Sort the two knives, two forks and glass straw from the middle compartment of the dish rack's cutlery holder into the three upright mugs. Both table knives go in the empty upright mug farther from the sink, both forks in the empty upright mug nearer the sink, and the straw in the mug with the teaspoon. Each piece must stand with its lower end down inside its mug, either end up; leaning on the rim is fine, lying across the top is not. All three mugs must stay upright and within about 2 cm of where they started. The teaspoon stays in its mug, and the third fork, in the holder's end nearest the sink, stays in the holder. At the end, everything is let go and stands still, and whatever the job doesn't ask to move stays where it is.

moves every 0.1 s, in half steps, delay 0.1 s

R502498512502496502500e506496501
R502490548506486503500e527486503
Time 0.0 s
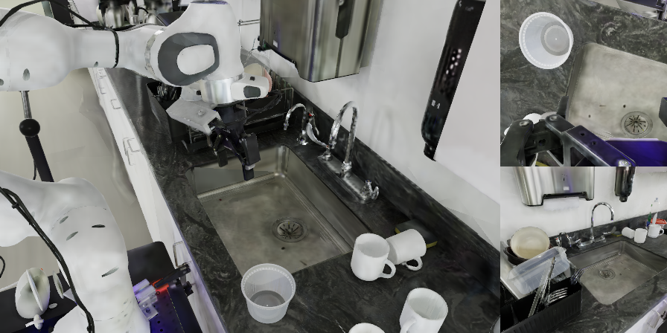C537 R491635427514598486438520576084e388562365

R506476604515472506500e556472509
R504462671524456511500e593456520
R498450730530442516500e628444540
R488446780535430522500e656438566
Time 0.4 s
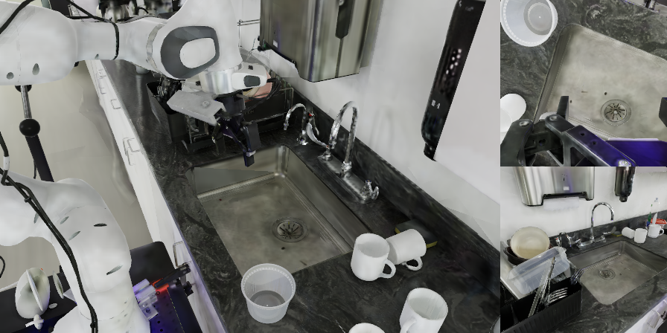C537 R490631445514599498425512566084e396559366

R494462713527448519500e627452564
R483466736527444521500e637458589
R462468767531436520500e640468613
R468472714526448517500e609480593
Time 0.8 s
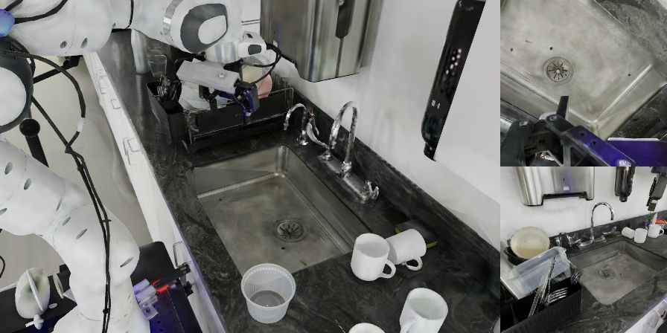C537 R485626480503599517409496541084e412553374

R443476743528444516500e610490619
R418482765533440518500e605504642
R434484708526454513500e580506615
R414494723526452513500e574518634
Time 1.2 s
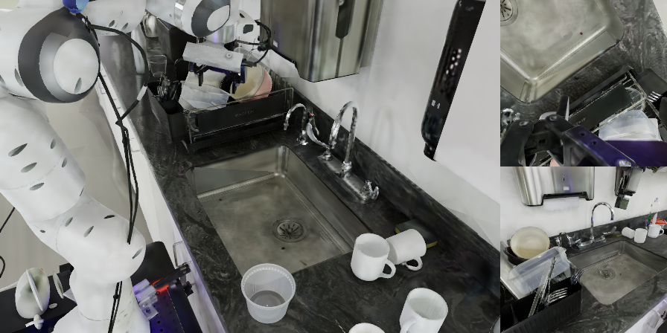C537 R472623514489595530402485514084e425552389

R396502725528450512500e561530645
R374506736532448514500e550542653
R370514721530452512500e536550651
R387518682523462509500e521548630
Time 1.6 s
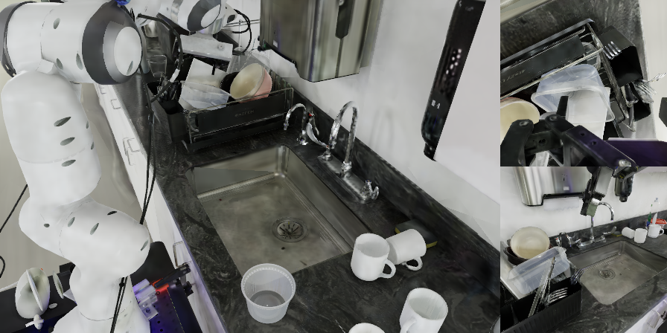C537 R454625544475589539403478488084e432555406

R428512628517472506500e513540597
R468500579512484502500e508528559
R498490543508492501500
R509484523506496499500
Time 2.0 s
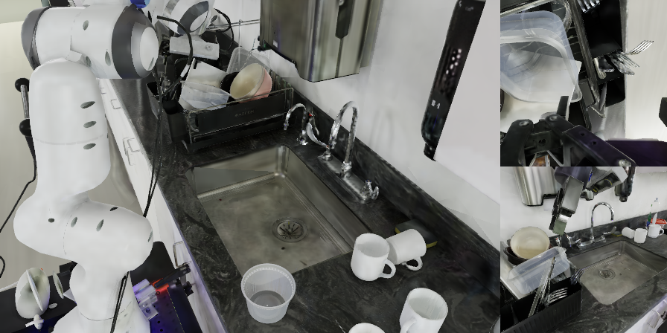C537 R444629558469586540406477477084e434559418

R508482515506496499500
R504486512
R501490510
R501494508
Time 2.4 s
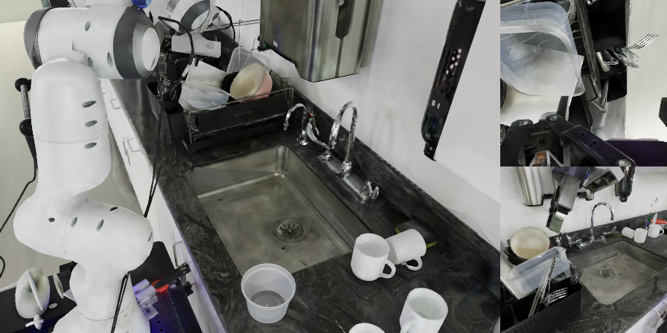C537 R445627559469586541406478475084e434560419

R501496506
R499500504
hold
hold
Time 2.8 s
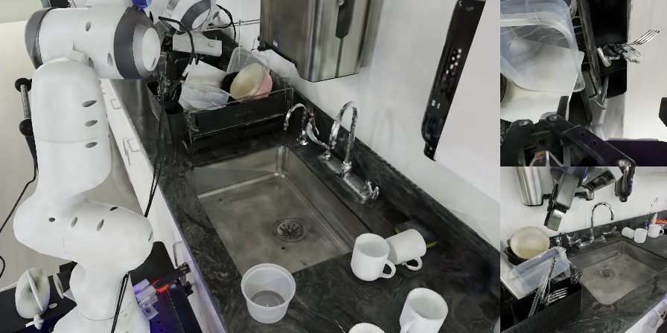C537 R445627560469585542406478474084e434560419

hold
hold
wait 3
R496510501498500500460
R492522503498500500460
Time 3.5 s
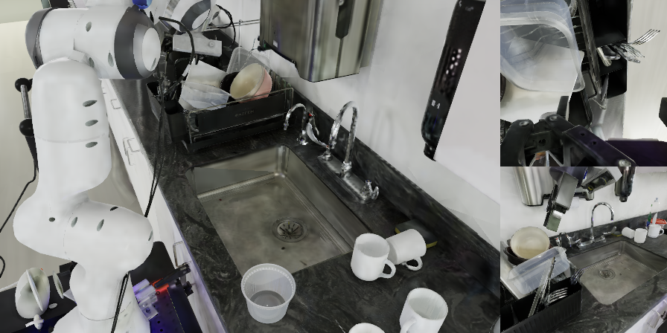C537 R445627560469585542406478474081e434560420

R487534508498500500460
R485542510500500500460
R486544514500502500461
R488544516502502500471
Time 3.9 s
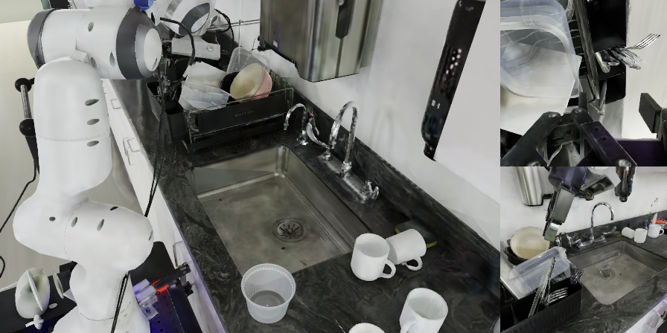C537 R442632561468586540406477474042e434561422

R488544516504502497480
R488544516504502497489
R486546516
R486544514
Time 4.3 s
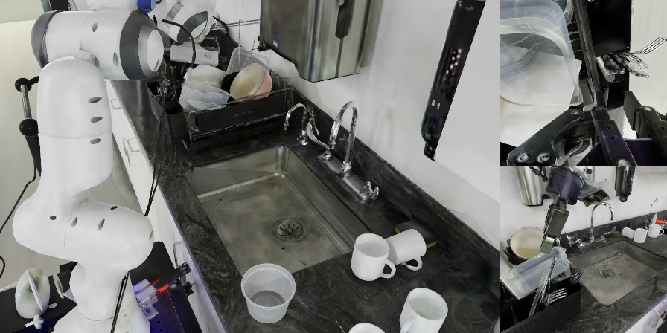C537 R441638563468586540406477474022e435563424

R488540514
R489534511
R493522507
R496520503
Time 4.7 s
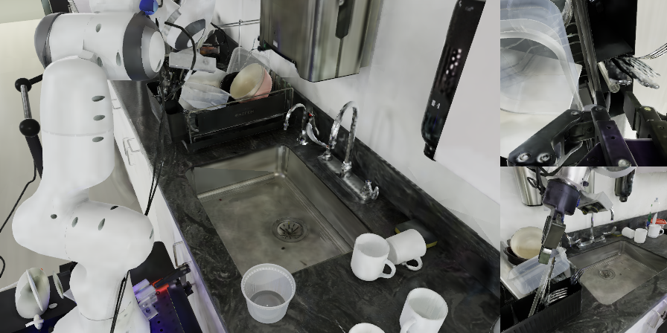C537 R439643565468586539406477474022e434564427

R496518499
R497520496
R495522495
R495522495
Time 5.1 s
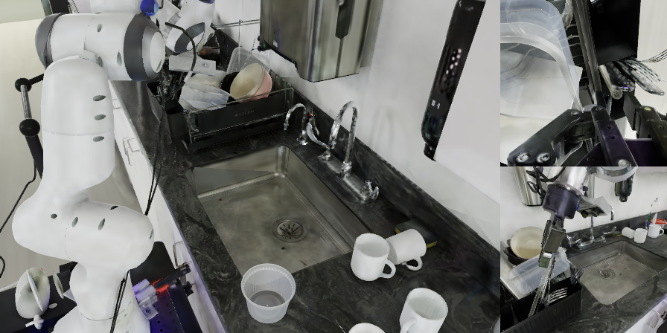C537 R439645564468586540406477474022e434565427

R495518495
R497512496
R498508498
R498504498
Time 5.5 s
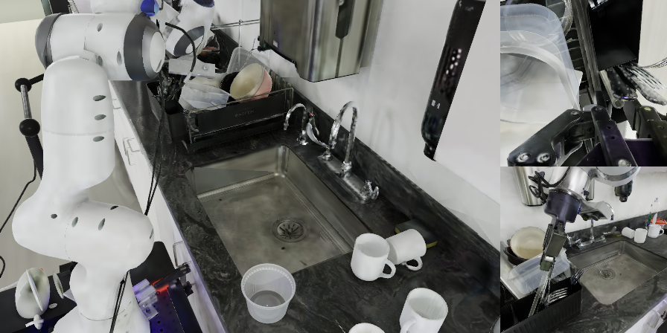C537 R439646564468586539406476474022e434565427

R498504498
R498504498
R497504496
R499502494
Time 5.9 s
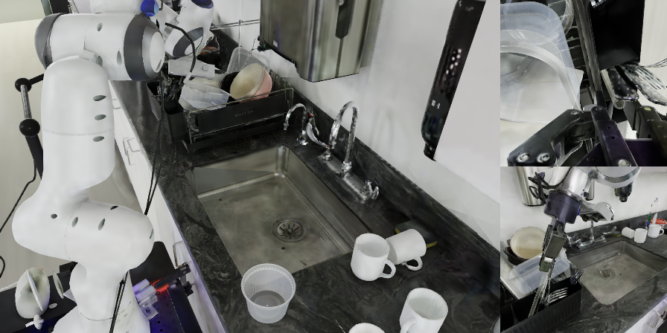C537 R438647565468586541406478474022e434565427

R501498494
R503494492
R503492494
R501494494
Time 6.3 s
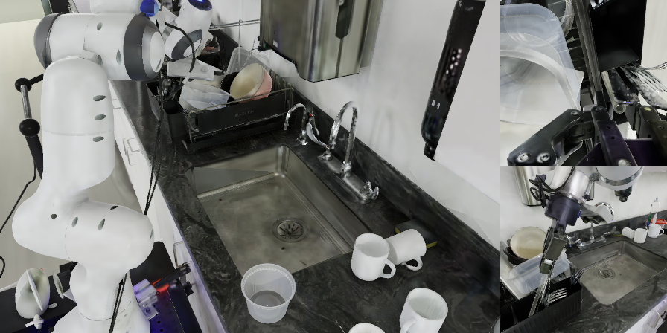C537 R438647564469586541406478475022e434564427

R499496496
hold
hold
hold
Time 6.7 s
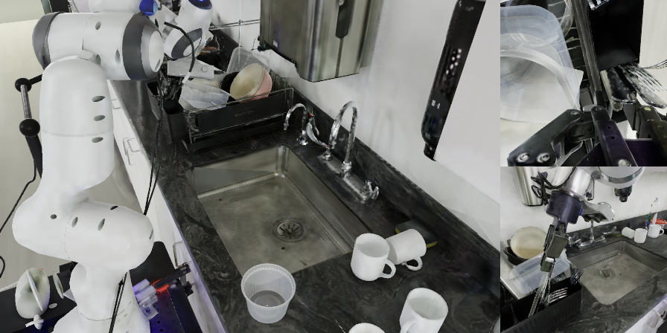C537 R438647564469585542406478475022e434564426

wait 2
R500502500500500500478
R500502500500500500478
R500502500500500500482
R502502502500500500490
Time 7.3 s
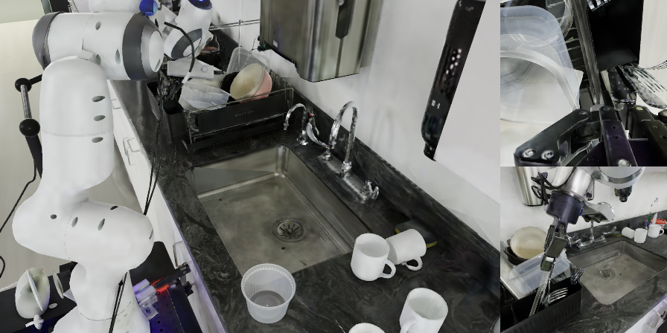C537 R438647564469585542406478475009e434564426

R500500500500500500491
R498500500500500500491
R507478491
R514456482
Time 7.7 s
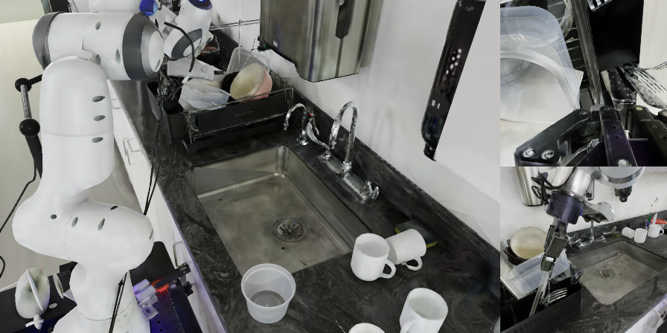C537 R438647564469585542406478475009e434563425

R528418464
R536388449
R544368438
R547360431
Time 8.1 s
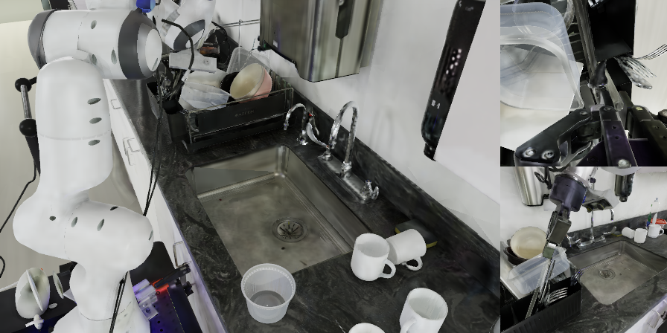C537 R442634560468584543406478474009e434560420

R549362431
R548366433
R548370437494500499491
R550372439494502499491
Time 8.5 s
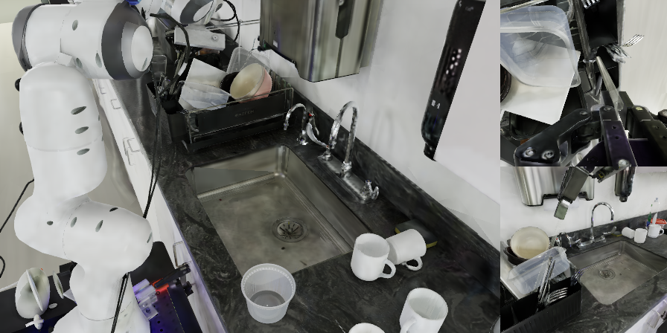C537 R449614550467584544406478473009e433556410

R551374443494502499491
R551374443494504497491
R539412461492504497491
R525450479492506497491
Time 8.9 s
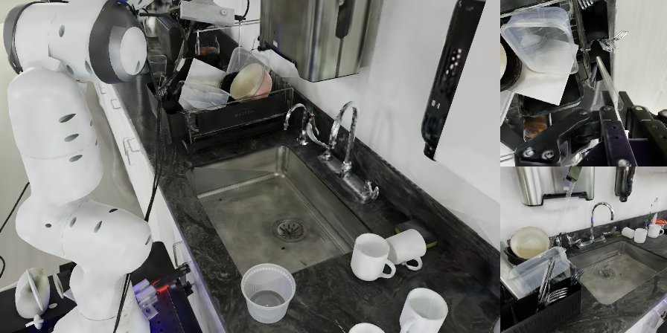C537 R455595542467584544407478472009e433554405

R515482494492506499491
R510500501492506499491
R510502501492506499491
R510502503492506499491
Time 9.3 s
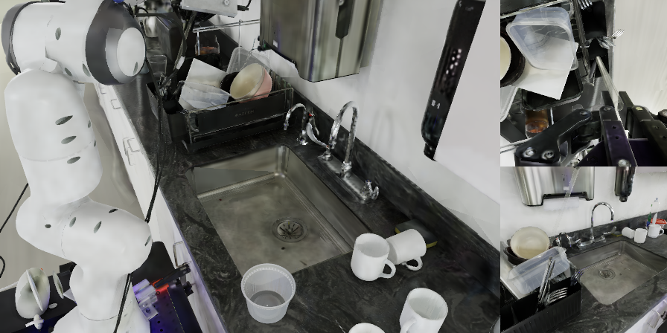C537 R455593540467584544406478472009e433554404

R509500505494504499491
R507498505
R505498505
R503498504
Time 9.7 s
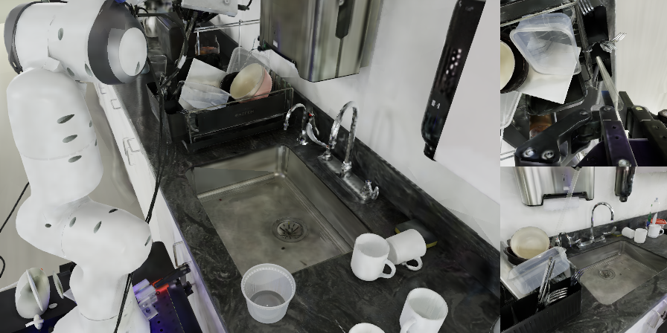C537 R457593540468585542406477475009e434554405

hold
hold
hold
hold
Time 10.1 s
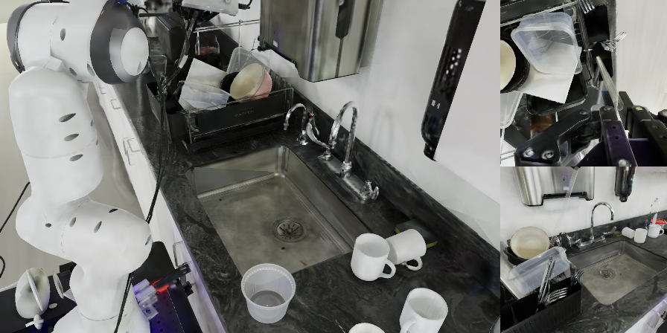C537 R457593541469585542406478475009e434555405

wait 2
R515504490498504498491e499498494
R560514464493512493491e502496484
R625528421484526486491e502492466
R692542366477542479491e501486443
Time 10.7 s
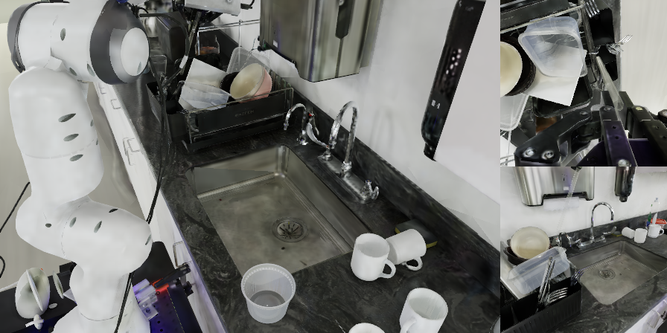C537 R464595538474588540404481480009e434554404

R746552298471556476491e493482418
R677540330478544483491e488484425
R681542283473550481491e478482412
R686550230467560478491e467484399
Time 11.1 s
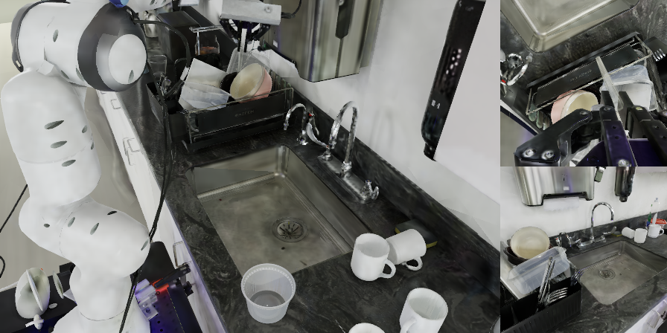C537 R500601514495595531401492508009e436553397

R633542281474548483491e467486418
R638546228472554484491e456488407
R572534313482536488491e460492429
R586542247474548485491e449494420
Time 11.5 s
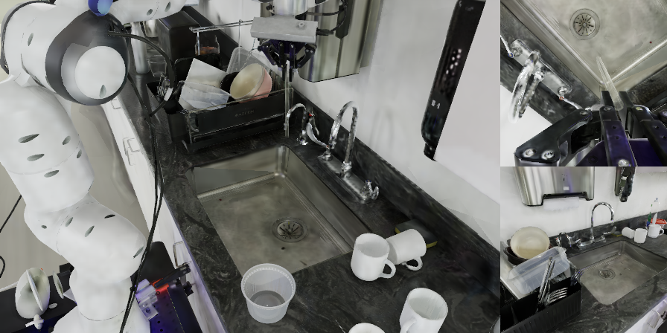C537 R527607477511599513407506536009e433552388

R585548190467558482491e438498411
R556540251474546487491e444500427
R534544223474548487491e433502422
R510544218472550488491e424506425
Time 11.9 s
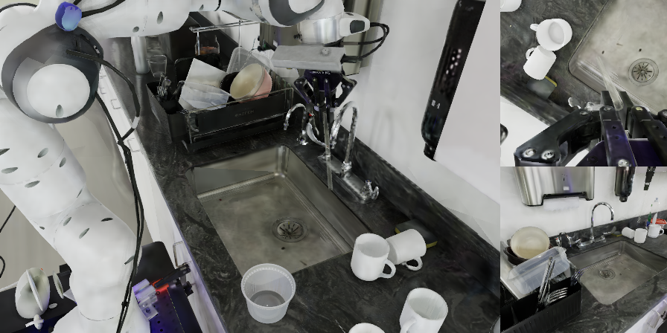C537 R542612436520598492421520557009e428551379

R493536291479536491491e436506442
R479538291481534492491e430510445
R467536309481532492491e429512451
R462534321481530492491e432512456
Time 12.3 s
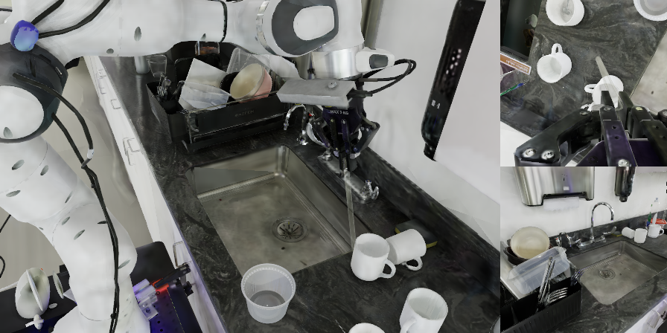C537 R544616400520594474436533570009e422552372

R461530370487520494491e441512465
R463522434495510495491e452510474
R471516482
R478512505
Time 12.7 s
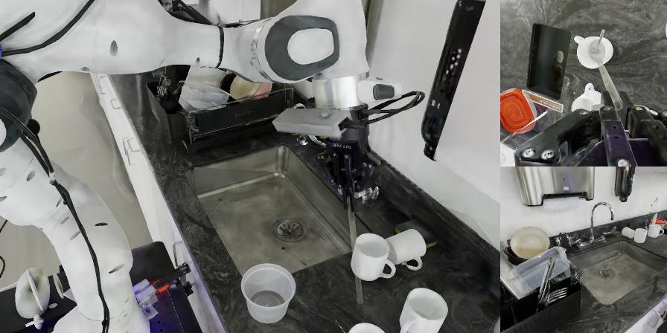C537 R541618382519592466445539574009e417553369

R483512510
R485510512
R485510512
R489508509
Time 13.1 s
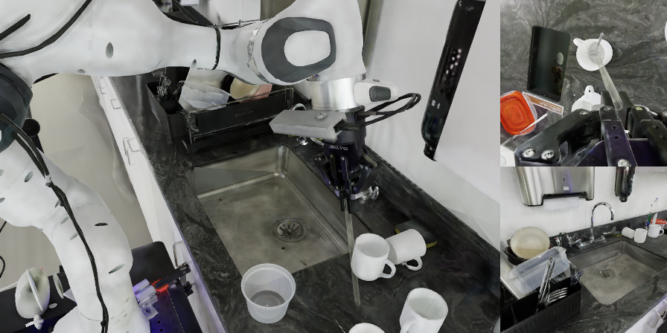C537 R540619383519592466445538574009e416553368

R495506505
hold
hold
hold
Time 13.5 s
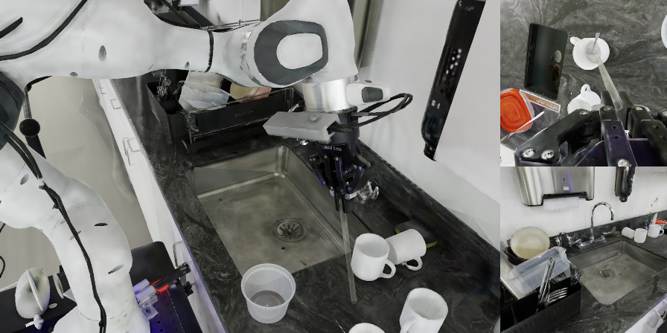C537 R539620384520592467444539574009e414553367

hold
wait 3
R510508499498502502491e515496510
R526532499492510503491e540490529
R550570495486522504491e578486554
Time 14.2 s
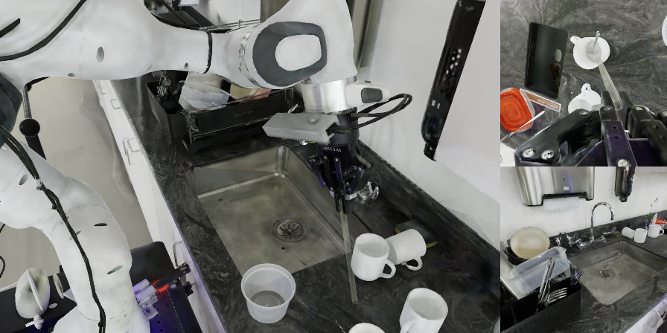C537 R539620383520592467445539574009e416553369

R575612490480536505491e622484583
R591650486474544503491e657490605
R598670479470546504491e681504616
R593672474470544504491e682520613
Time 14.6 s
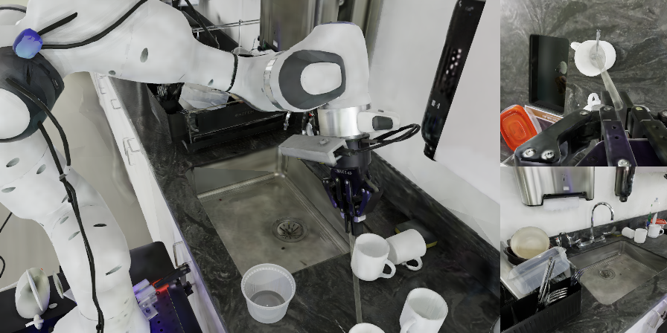C537 R547639382513589456458545578009e429552377

R579652473472538502491e664530598
R562610480480528501491e626532570
R543558486486518500491e578524544
R529516492492510499491
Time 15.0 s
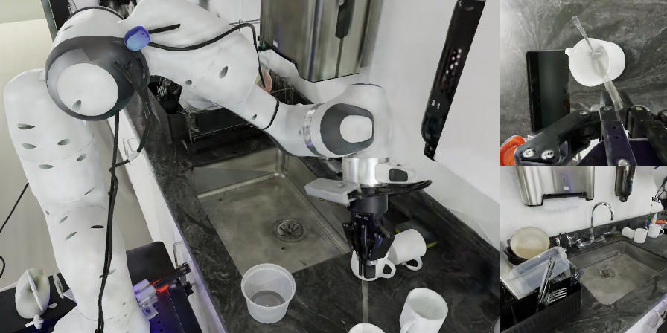C537 R555660378504583445468554578009e447554388

R520492499496506497491
R508490503498506498491
R506492503
R506492503
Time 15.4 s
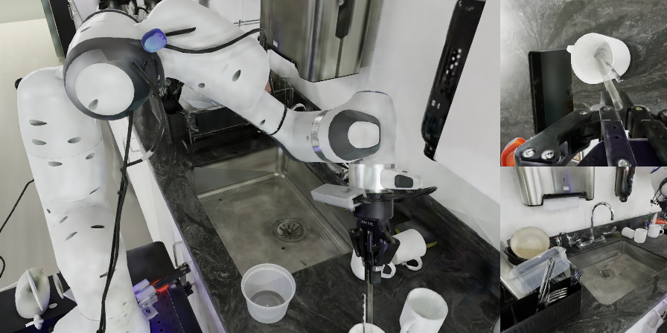C537 R557660378504583444470555578009e450555390

R504494501
R502496502
hold
hold
